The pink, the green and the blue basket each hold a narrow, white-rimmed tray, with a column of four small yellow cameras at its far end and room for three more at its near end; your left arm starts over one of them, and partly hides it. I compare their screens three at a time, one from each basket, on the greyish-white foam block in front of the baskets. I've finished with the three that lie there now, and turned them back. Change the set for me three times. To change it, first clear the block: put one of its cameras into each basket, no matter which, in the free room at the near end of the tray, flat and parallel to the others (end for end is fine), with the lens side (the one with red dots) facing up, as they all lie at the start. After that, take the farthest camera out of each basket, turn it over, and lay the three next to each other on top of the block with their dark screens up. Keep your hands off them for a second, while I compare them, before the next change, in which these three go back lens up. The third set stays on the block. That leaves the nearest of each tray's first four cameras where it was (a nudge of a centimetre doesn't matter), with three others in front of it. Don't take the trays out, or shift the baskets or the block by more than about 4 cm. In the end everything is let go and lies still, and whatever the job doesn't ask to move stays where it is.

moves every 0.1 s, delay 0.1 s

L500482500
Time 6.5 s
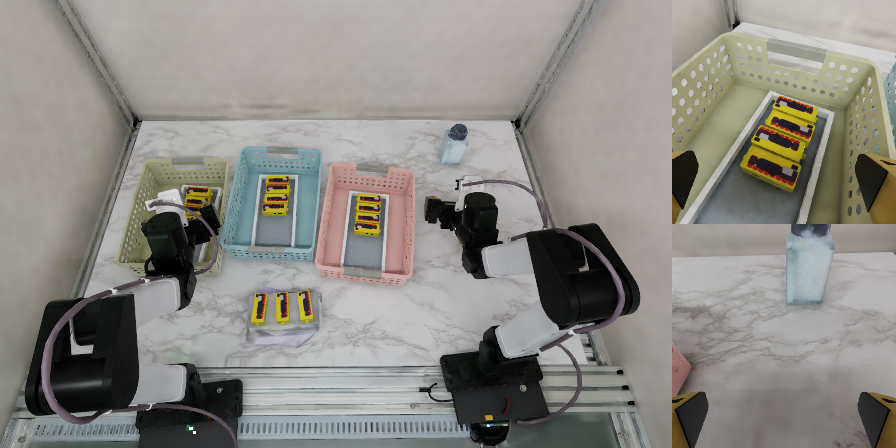C560 R575700386501545589600501498094 L417689370476538589596495528093

L500465500
L505448496500504503500
L509435494501509506500
L520456479496520512500
L531482466489529518500
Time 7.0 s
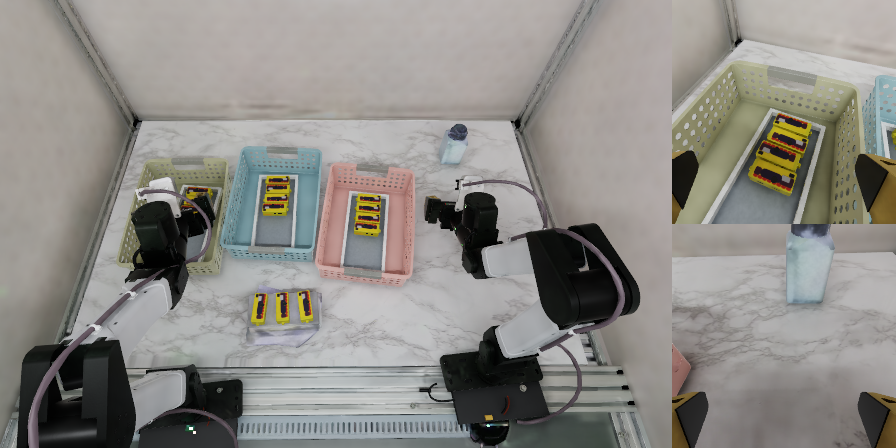C560 R575700386501545589600501498094 L418675368478536591597497525093

L544502454484539524500
L549510447482545528500
L552515441481549530500
L553518439480551531500
L554516437481552531500
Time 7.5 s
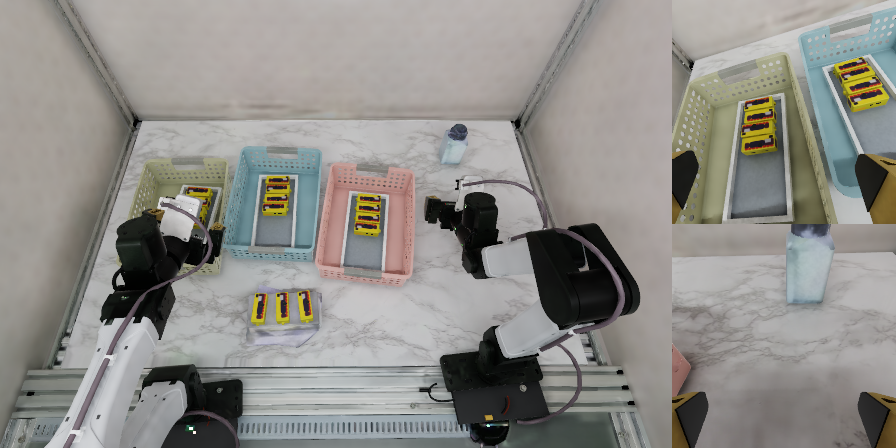C560 R575700386501545589600501498094 L432671351507548588594526478093

L555507437483553531500
L556503435484554530500
L552503433484553530500
L544506435484549529500
L535508438485544529500
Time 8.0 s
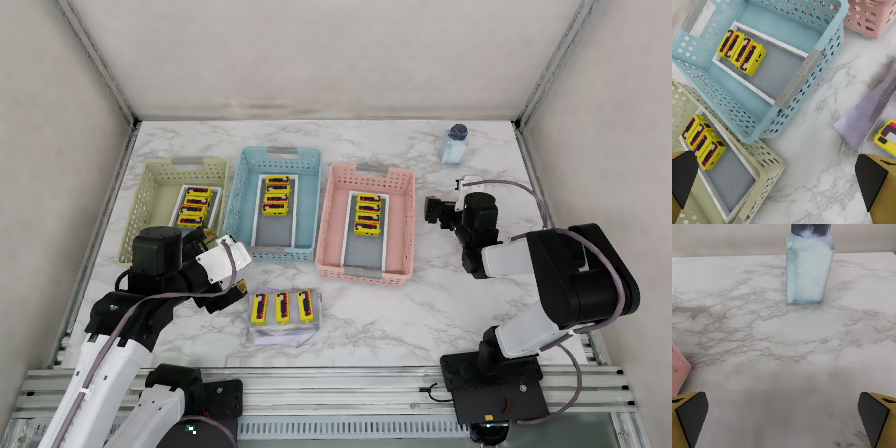C560 R575700386501545589600501498094 L454674329535571561545544422093

L521521453481532527500
L511533467477522527500
L499536483478511522500
L495530492482505517500
L495512496490502510500
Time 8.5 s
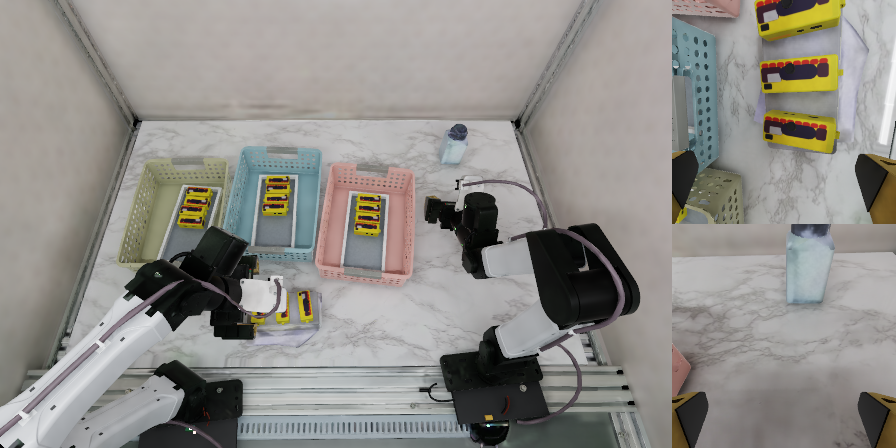C560 R575700386501545589600501498094 L464685315527593524500525403093

L497499497497502505500
L498493497
L498492497
L498493497
L498492497
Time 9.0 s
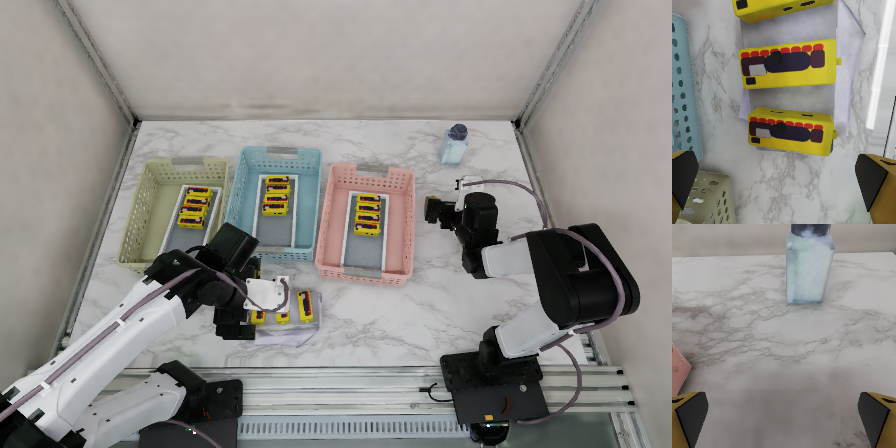C560 R575700386501545589600501498094 L463688315522596519498520402093

L498494497
L498497497
L498499497
hold
hold
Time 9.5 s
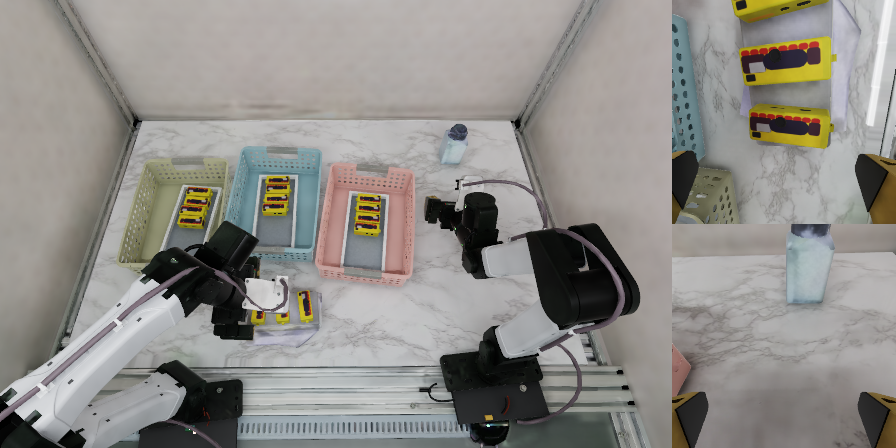C560 R575700386501545589600501498094 L463687314521596518496519402093

hold
hold
hold
hold
L505506502495500502500
L510513503490501505500
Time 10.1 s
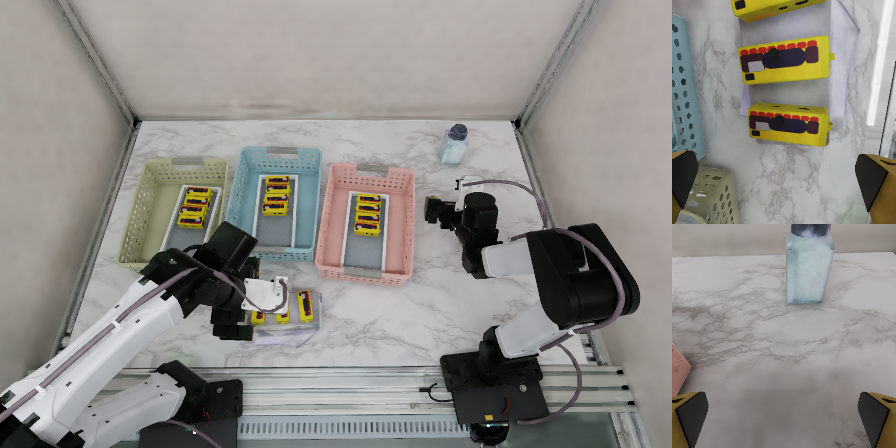C560 R575700386501545589600501498094 L463687314521596518496520402093

L509513503491501505500
L505511501493500503500
L500505499497498501500
L500502500
L501502501
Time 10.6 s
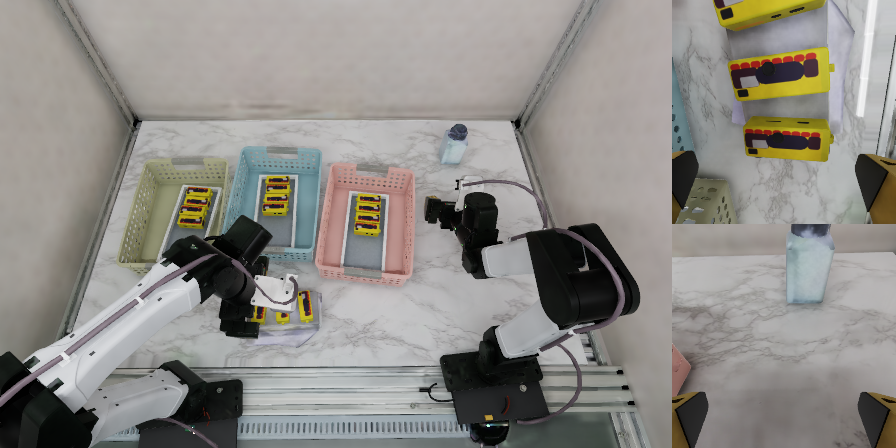C560 R575700386501545589600501498094 L465690315517598511493512401093

L501502501
L501502501
hold
hold
hold
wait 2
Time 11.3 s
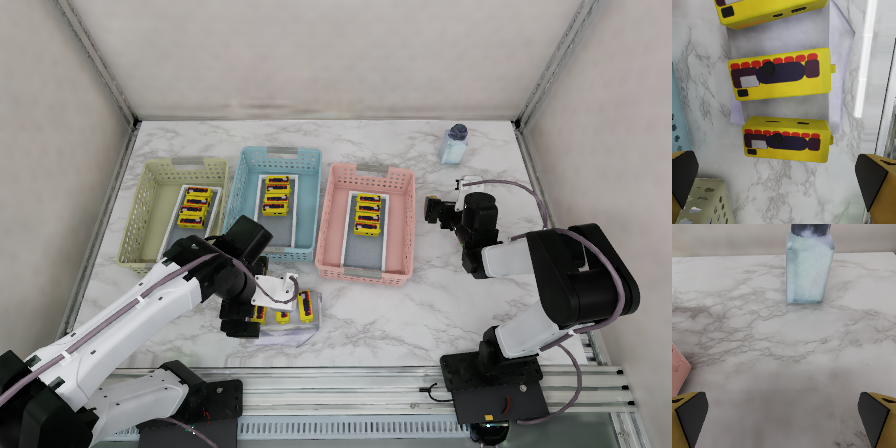C560 R575700386501545589600501498094 L465690315516598510494511401093

hold
hold
L500507499497500501500
L499514498494500503500
L499520498490500505500
L499523497489500506500
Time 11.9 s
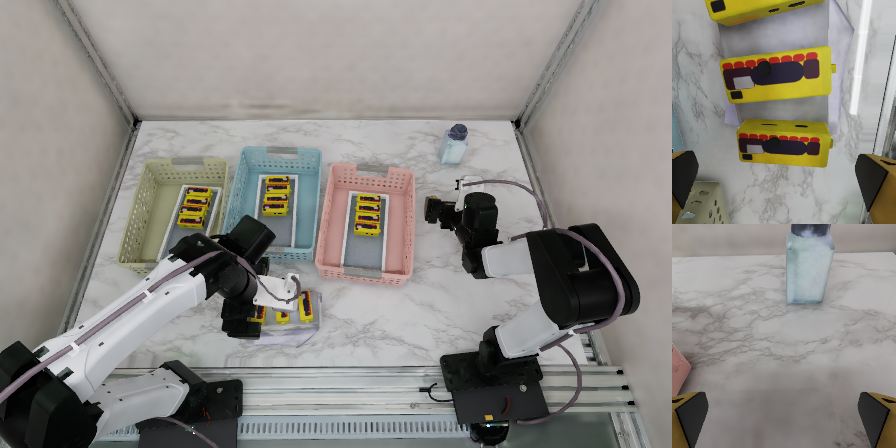C560 R575700386501545589600501498094 L465692315514599506494507400093

L500516497493500504500
L501507499497500501500
hold
hold
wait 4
L501500499500501499460
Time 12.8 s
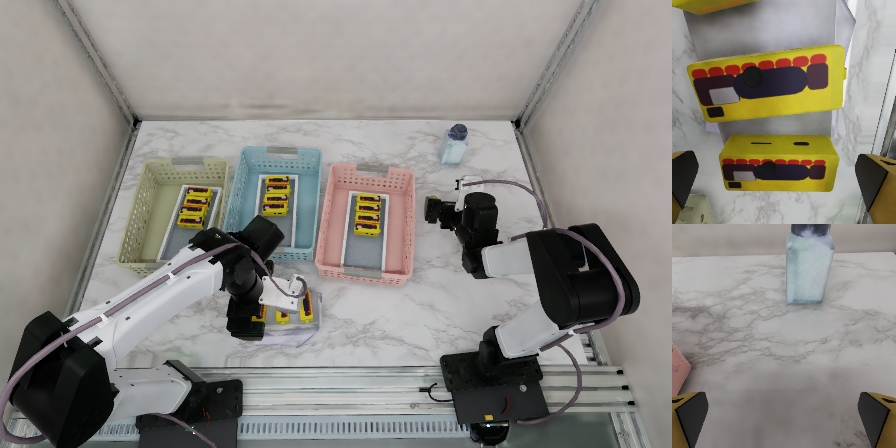C560 R575700386501545589600501498094 L465697315509600499494500400093

L501500498499501500460
L501500498499500500478
L500500499499500500492
L500500499499500500492
L500500499499500500492
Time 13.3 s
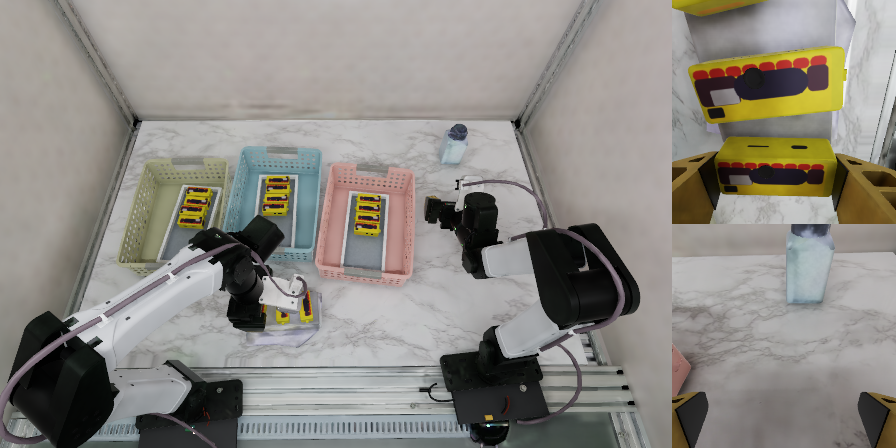C560 R575700386501545589600501498094 L465697315509600499494500400060

hold
hold
R500494500
R500488500
R500459500 L499484499508500495490
R500427503 L499467498516500490490
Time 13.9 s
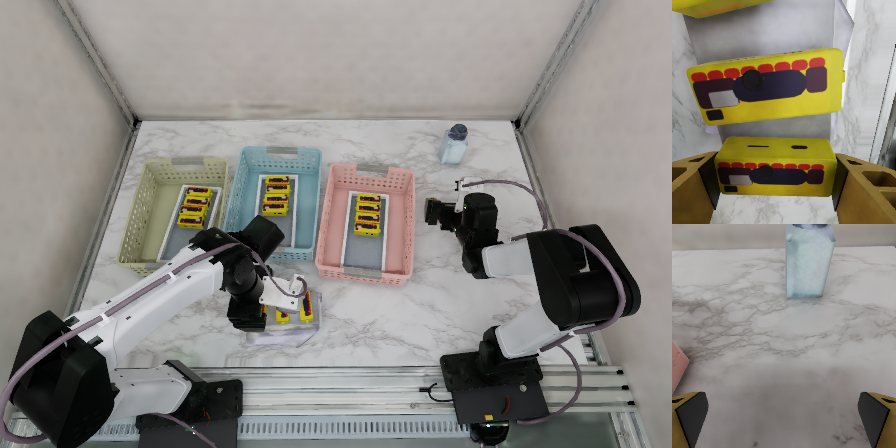C560 R576701385501548588600500498094 L465697315510600499494500400060

R495412503503498500500 L498443499528499482490
R490419497500495498500 L495429497534498478490
R476462477491487492500 L494444506526490481490
R462492462485480488500 L496463518516483484490
R444507448483471483500 L499486543502470487490
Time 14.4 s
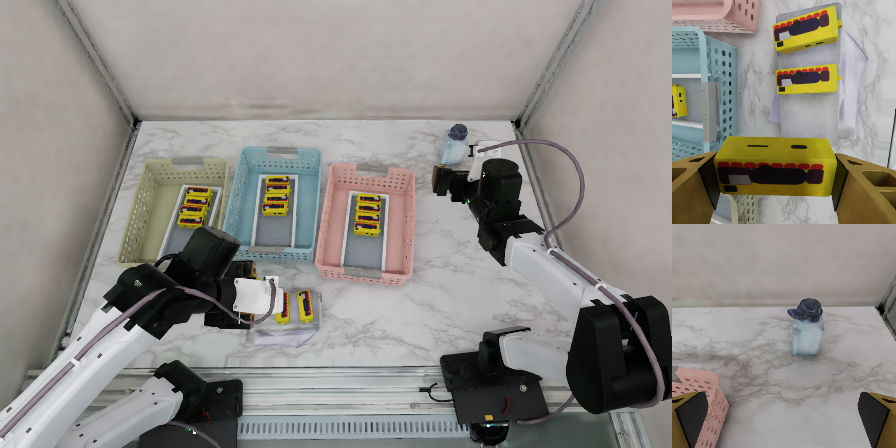C560 R572671385497542591600499504094 L464675314533588534502535406060

R435504443484465481500 L504494563497460486490
R430497440487461480500 L507495579495452484490
R431495439488461480500 L508494587496447483490
R433497438488461479500 L505492591497443483490
R435499437488461479500 L503489592499441484490
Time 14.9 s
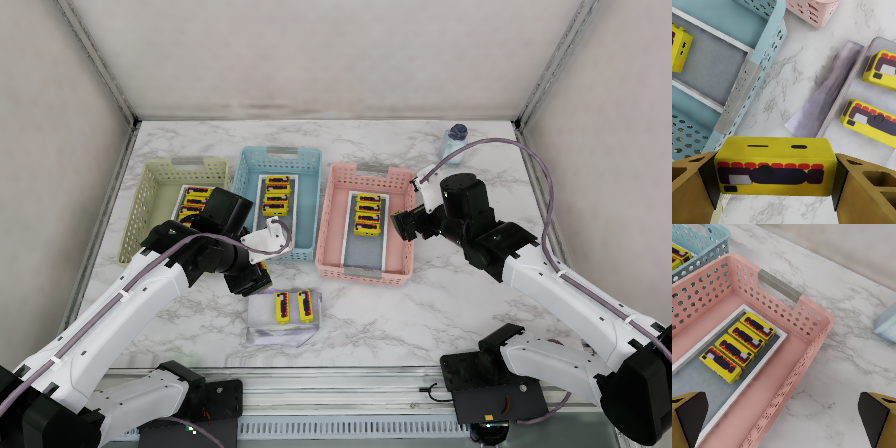C560 R543673362468562572584483552094 L465679334524592532550516415060

R437501439488462478500 L500491592498440485490
R438505439487463477500 L498494589496439486490
R439505439488463477500 L496498580495443488490
R440504439488462478500 L494502570494448490490
R442503439488463479500 L491518546491459495490
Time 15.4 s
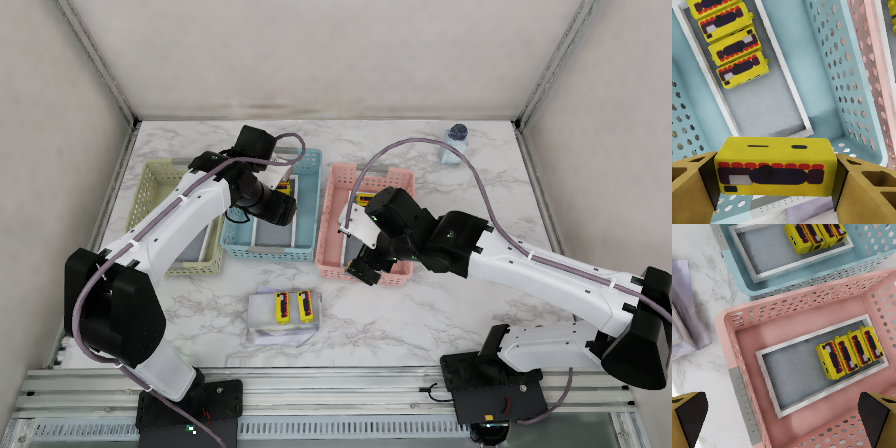C560 R512674339457581540539477589094 L470680367516593534594497465060

R443503439487463479500 L489533529488469500490
R454509446488468480500 L487549512486480505490
R465516454488472480500 L487557505485488508490
R485531469489481479500 L487542503490492507490
R496540480490488479500 L488524505496494506490
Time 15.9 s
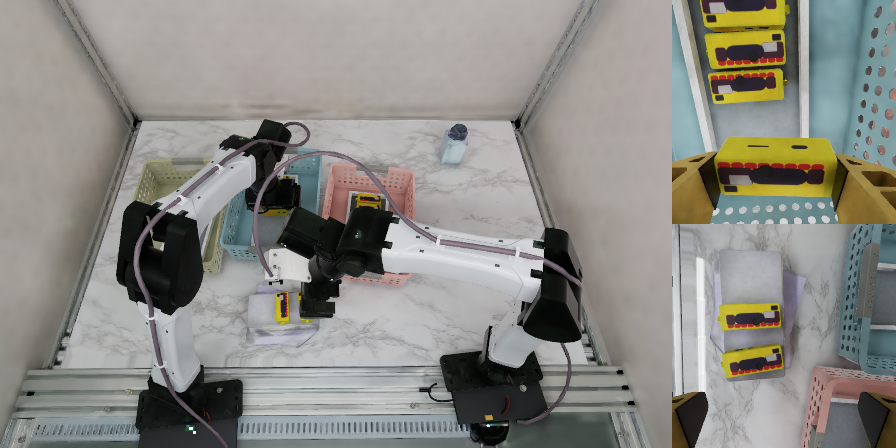C560 R487678320466593511494486599094 L470697375509598519600492494060

R505531487493493485500 L489505508501496505490
R507515490495496490500 L490498509503496504490
R505500491497497496500 L490498509503497504490
R504496492498497498500 L489499509503497504490
R503496493498498498500 L489499508503497504490
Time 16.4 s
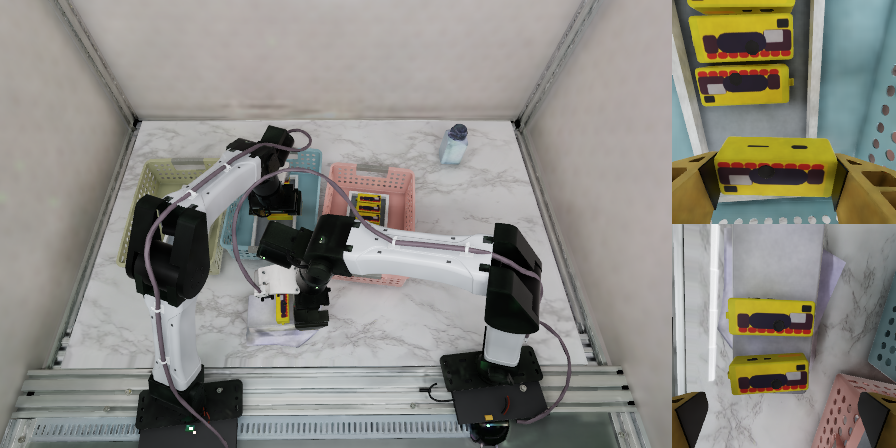C560 R487687318478598504487493599094 L470701375507599515600493496060

R503496493498498498500 L489499508503497504490
R502496494498498498500 L491499507502497504490
R501497496 L494500506502498503490
R501500498 L497501503
R502502499 L499503500
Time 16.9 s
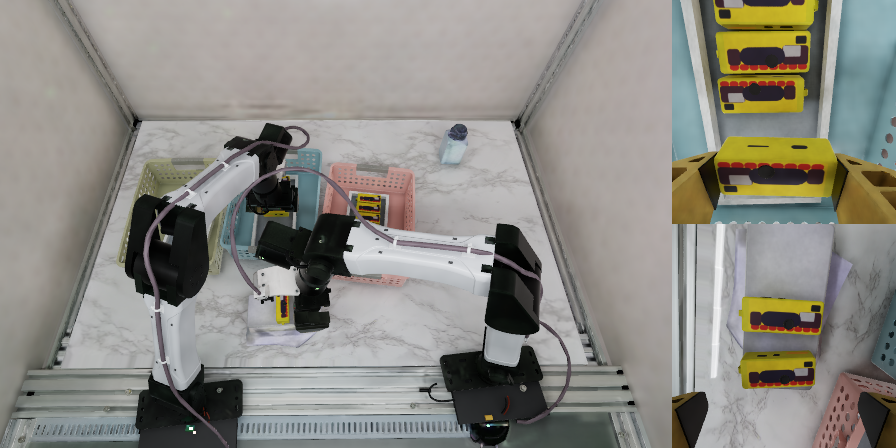C560 R487686316479598502485495599094 L468700377504598518600497498060

R501502500 L500503499
R500502500 L500503498
R499502500 L501502499
R499502501 L501501499
hold
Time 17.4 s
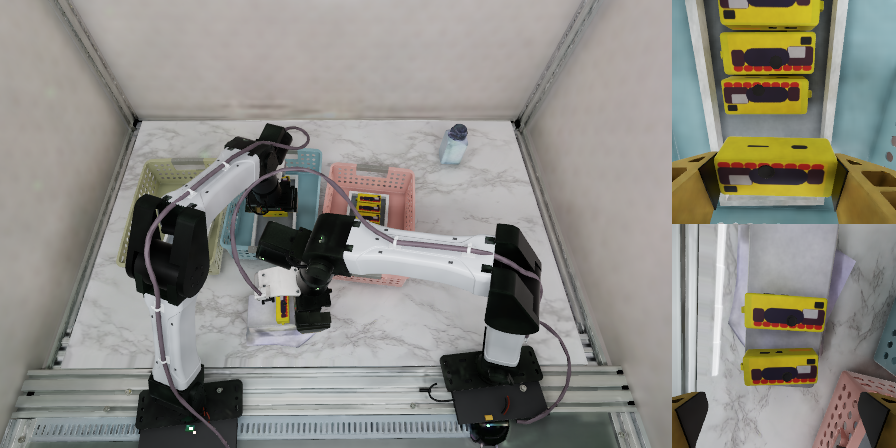C560 R487686316480598501484495599094 L467700377503598518600498499060

hold
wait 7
R500507500500500498500 L500505498498500500490
R499513500499500496500 L499509497497500500490
R499521500498500494500 L499514497495499501490
R499525499498500492500 L498516496494499501490
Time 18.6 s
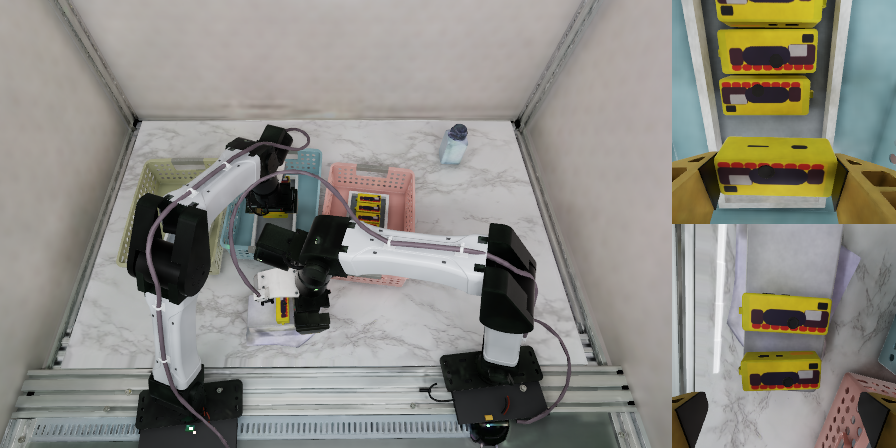C560 R487689316483598500484497599094 L467702377502599517600498499060

R500523499498500493500 L498516497494499501490
R500519499498500494500 L498514498495498500490
R501510499499500496500 L498511498495498500490
R501503499 L497510499494498500490
R502500499 L498507499495498500490
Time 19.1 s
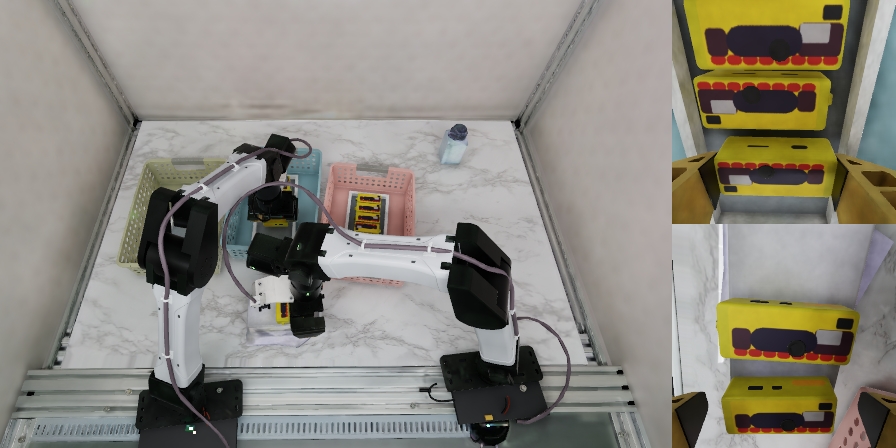C560 R486697316490600498484500599094 L467710375499600509600501500060

R503499498 L498503499497499499490
R503500498 L499500498
R503500498 L499500498
R503500498 L499500498
R503500499 L499499498
R502500500500500500460 L498500498
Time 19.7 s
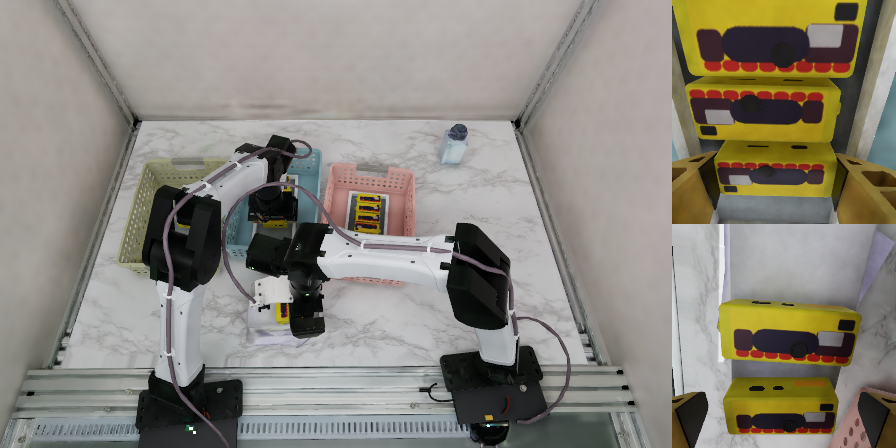C560 R486697316491600498484501599094 L466712376499600507600501501060

R501499500500500500460 L498499499
R501500500500500500477 L499500498
R501500500500500500492 L499499498
R501500500500500500492
R501500500500500500492
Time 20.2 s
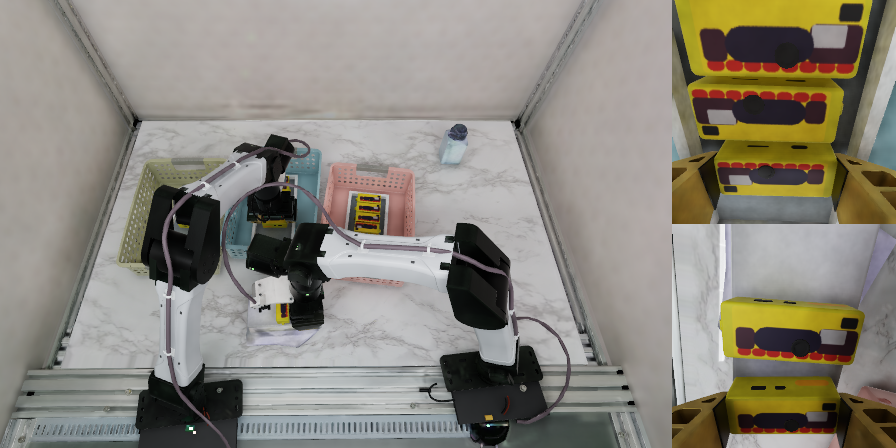C560 R487697315491600498484501599060 L466712376499600507600501501060

L501500499499500500514
L501500500499500500513
L502499501500500500509
L502500501
hold
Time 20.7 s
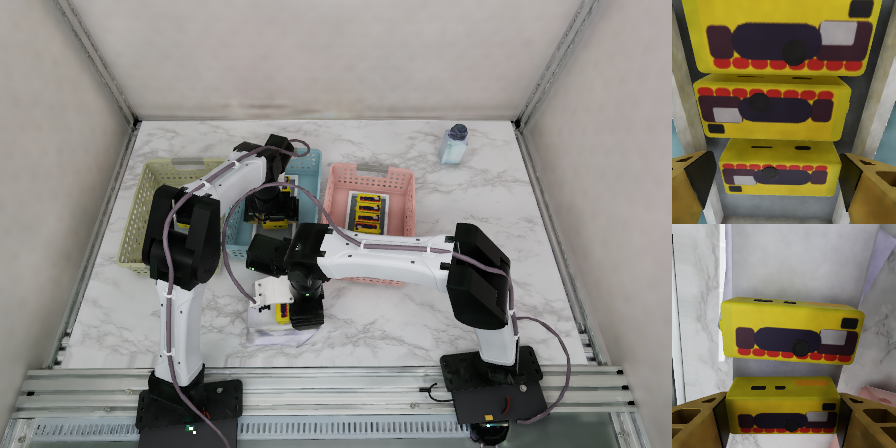C560 R487697315491600498484501599060 L465711375499600505600501501072

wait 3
R501481500502500505490 L502481502505500498500
R502462500503500511490 L502462502510500497500
R503438501505502518490 L502433504518500494500
R503420502507503524490 L502405505525500492500
R507431511505511522490 L502395505528500491500
